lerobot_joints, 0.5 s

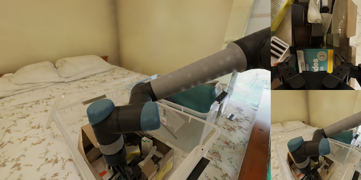R joints -137 -40 66 -106 -89 130, 437 605 82, -14 -11 -98, -99 -5 15, 85. Camera 187 765 561, 68 -60 -42, -67 -74 -1
{"j1.pos": -136.6, "j2.pos": -39.6, "j3.pos": 65.8, "j4.pos": -105.9, "j5.pos": -88.8, "j6.pos": 129.9, "grip.pos": 100}

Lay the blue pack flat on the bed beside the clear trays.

{"j1.pos": -136.8, "j2.pos": -39.2, "j3.pos": 66.2, "j4.pos": -106.7, "j5.pos": -88.3, "j6.pos": 129.6, "grip.pos": 82}
